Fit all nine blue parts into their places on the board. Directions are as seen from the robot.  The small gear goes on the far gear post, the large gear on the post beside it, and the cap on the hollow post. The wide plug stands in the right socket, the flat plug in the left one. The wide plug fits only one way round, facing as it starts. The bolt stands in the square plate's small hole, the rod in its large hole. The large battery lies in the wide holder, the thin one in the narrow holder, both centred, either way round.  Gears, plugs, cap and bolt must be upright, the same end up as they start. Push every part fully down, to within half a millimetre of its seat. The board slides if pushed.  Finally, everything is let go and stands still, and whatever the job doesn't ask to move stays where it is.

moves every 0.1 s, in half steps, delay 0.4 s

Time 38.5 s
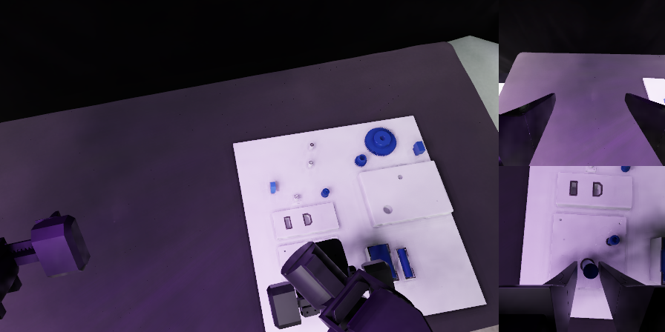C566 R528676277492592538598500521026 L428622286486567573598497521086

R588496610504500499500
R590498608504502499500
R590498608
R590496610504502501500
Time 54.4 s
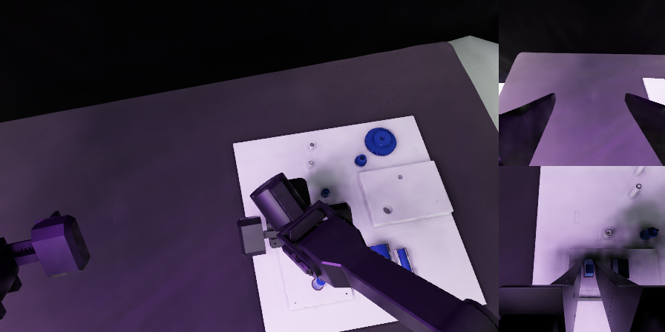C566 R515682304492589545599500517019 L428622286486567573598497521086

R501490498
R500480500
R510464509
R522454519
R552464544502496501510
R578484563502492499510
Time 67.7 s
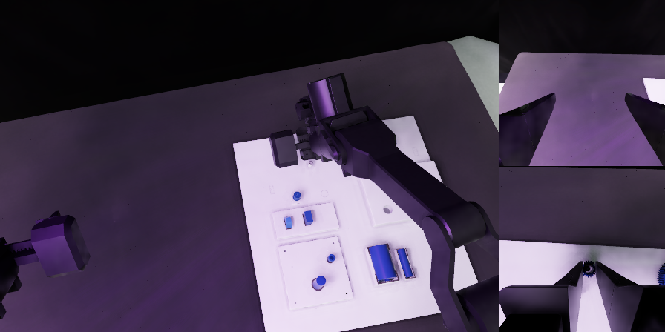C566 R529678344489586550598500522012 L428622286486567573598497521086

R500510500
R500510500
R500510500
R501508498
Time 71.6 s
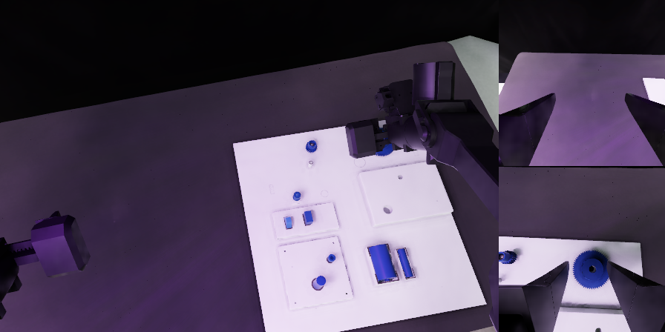C566 R563675348489586550598500521047 L428622286486567573598497521086

hold
hold
hold
R500512500498498499500
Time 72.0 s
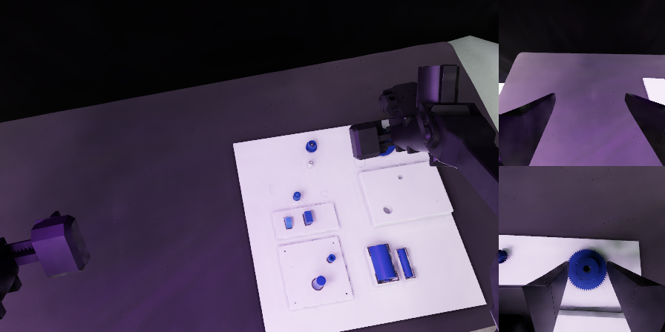C566 R564677348489586550598500521047 L428622286486567573598497521086

R502524499
R501522498
R500518500
R499508502498500499496
R500504500
R500500500500500500460
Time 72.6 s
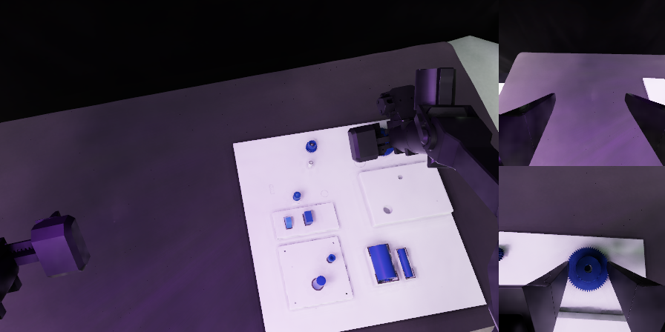C566 R564680347489587549597500522047 L428622286486567573598497521086

R500500500500500500461
R500500500500500500470
R501498502501500498472
R500500500500500500472
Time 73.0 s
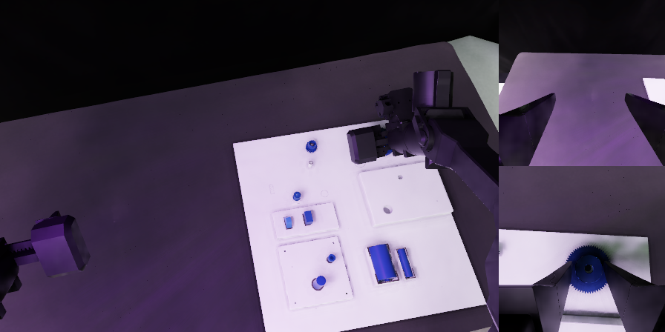C566 R564682347489587548597501522031 L428622286486567573598497521086

R498500499500500500472
hold
hold
hold
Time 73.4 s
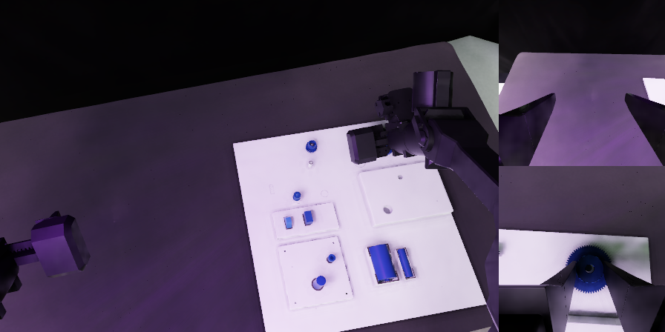C566 R564682347489587548597500522029 L428622286486567573598497521086

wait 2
R499490502
R499482502
R485464496
R468454487
R427466473
R398484463
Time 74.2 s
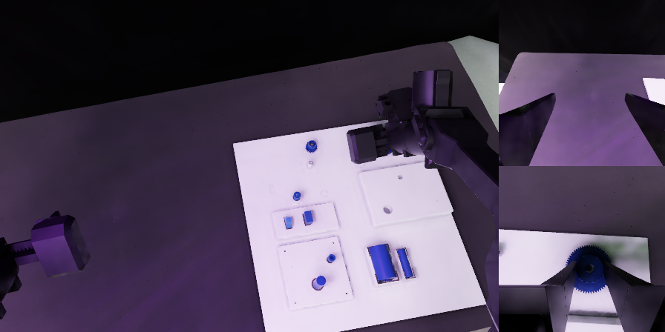C566 R564680348489587548597500522029 L428622286486567573598497521086

R382498454498500501490
R386500456
R410504466
R430510474
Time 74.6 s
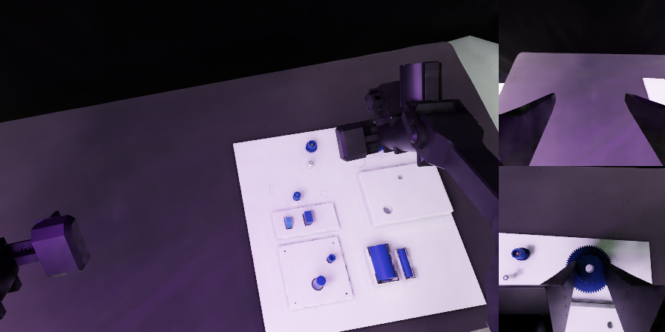C566 R551674343489587548597500523029 L428622286486567573598497521086

R459512484
R474516489
R487516494
R495514496
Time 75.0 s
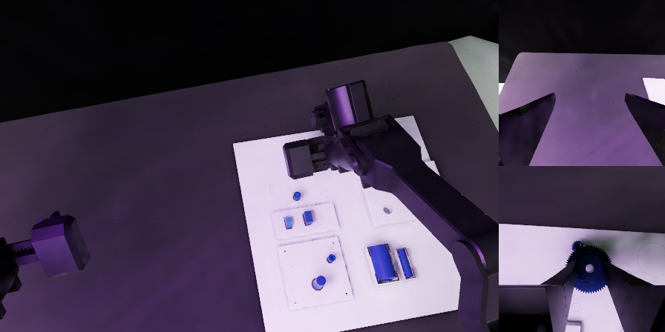C566 R532674336489587548597500523029 L428622286486567573598497521086

R498508499
R500504500
hold
hold
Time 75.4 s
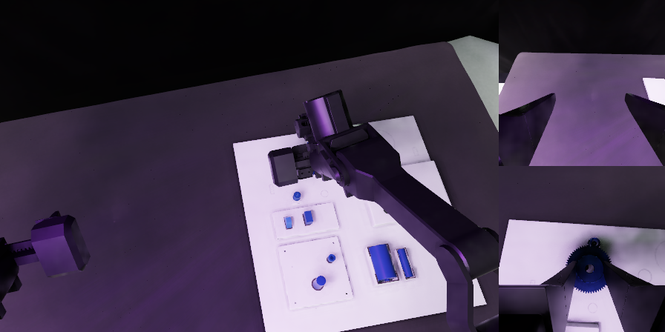C566 R528676334489587548597500523029 L428622286486567573598497521086

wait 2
R499502498498500501490
R495502495
R499506496
R499506498
R500506500
R500506500
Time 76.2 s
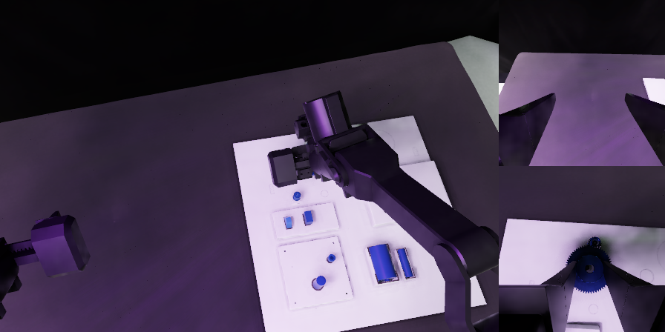C566 R528677334489588547597500522029 L428622286486567573598497521086

R501508498
R500508500
R500508500
R501512498
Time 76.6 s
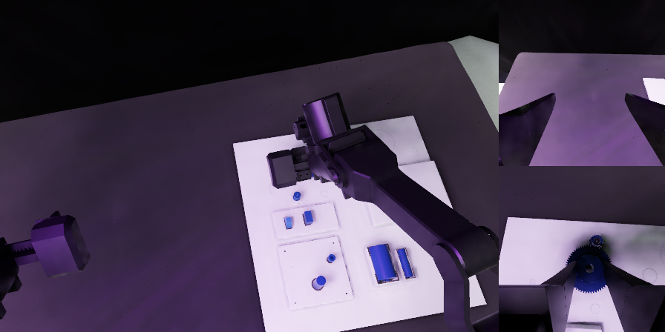C566 R527678334489588547597500522029 L428622286486567573598497521086

R501510498
R501510498
R500510500
R501512498
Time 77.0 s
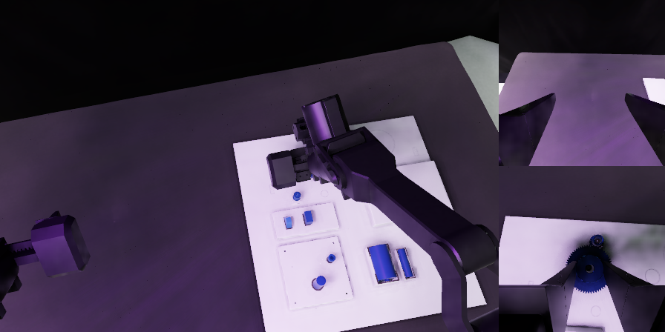C566 R527679334489587547597500522029 L428622286486567573598497521086

R501512498
R501512498
R501510498
R501504498
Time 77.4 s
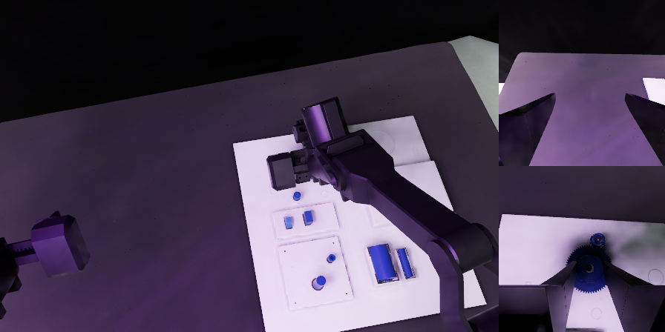C566 R527681334489587547597500522029 L428622286486567573598497521086

R501506498
R501504498
R502504499
R501504498
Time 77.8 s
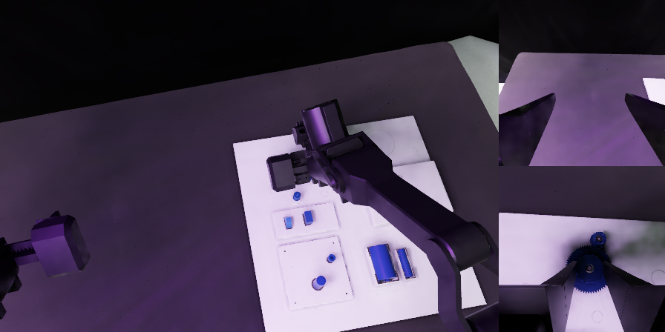C566 R527682334489587548597500522029 L428622286486567573598497521086

hold
hold
R500500500
R500500500
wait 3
R500498500502500501514
R500498500500500500513
R500500500500500500513
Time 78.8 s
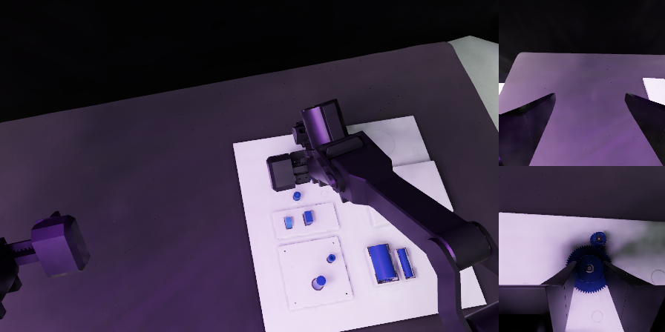C566 R527682334489587547597500522029 L428622286486567573598497521086

hold
hold
hold
hold
R500488500
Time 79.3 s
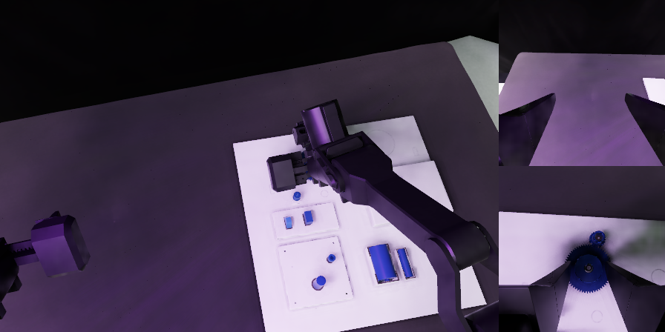C566 R527682334489587547597500522040 L428622286486567573598497521086

R501478498
R503452488
R506434477
R521428439498498499540
R530434409494498498540
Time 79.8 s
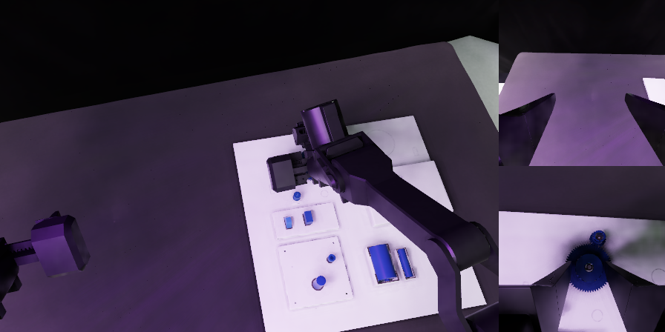C566 R527681334489588547597500522040 L428622286486567573598497521086

R535438391494496498531
R535444389494496498510
R535442389496496499500
R535442389494498498500
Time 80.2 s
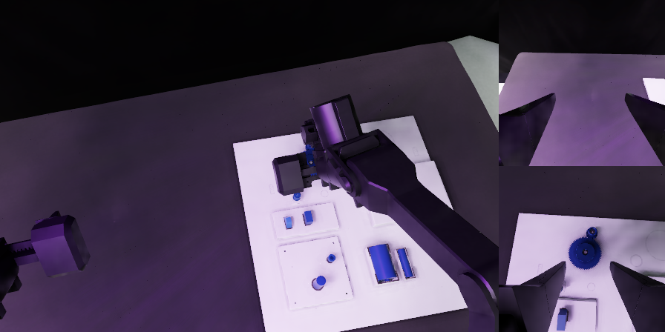C566 R531667323489589545597500523076 L428622286486567573598497521086

R530450400
R526456414496498499500
R519470441
R513476462498498499500
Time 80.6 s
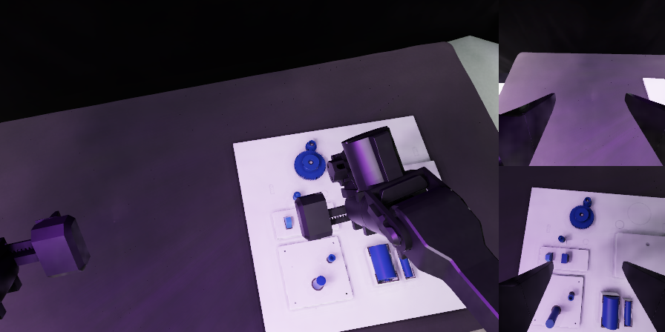C566 R538655301489590542597500525086 L428622286486567573598497521086

R509486476
R505488481
R502494492
R501496498
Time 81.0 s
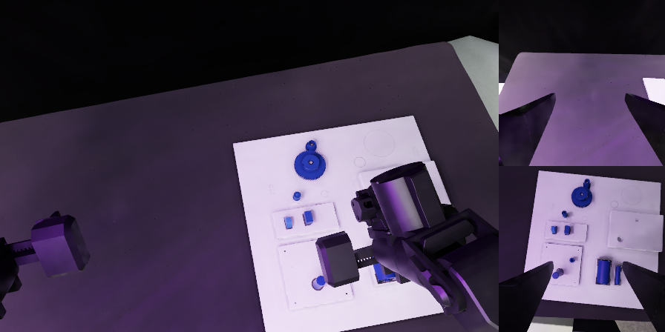C566 R542648288489591539596500526086 L428622286486567573598497521086

hold
hold
hold
hold
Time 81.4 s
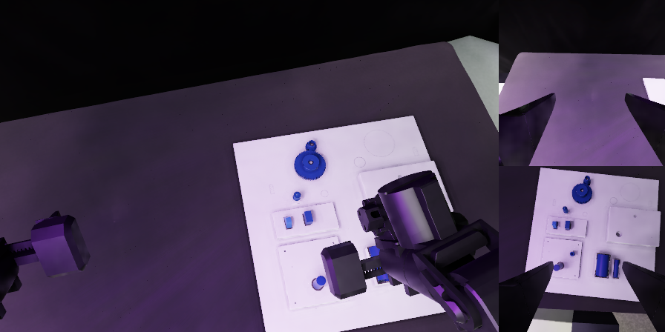C566 R543647285489591539596500526086 L428622286486567573598497521086

hold
hold
hold
hold
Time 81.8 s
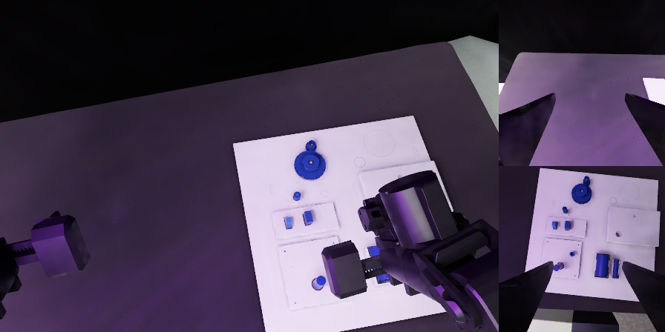C566 R543647285489591539596500527086 L428622286486567573598497521086

hold
hold
hold
hold
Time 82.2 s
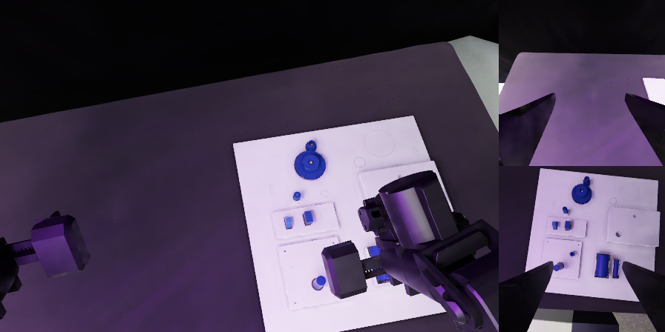C566 R543647285489591539596500527086 L428622286486567573598497521086

hold
hold
hold
hold
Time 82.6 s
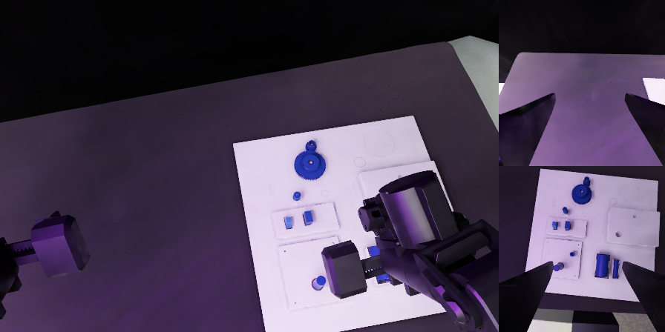C566 R543647285489591539596500527086 L428622286486567573598497521086

done
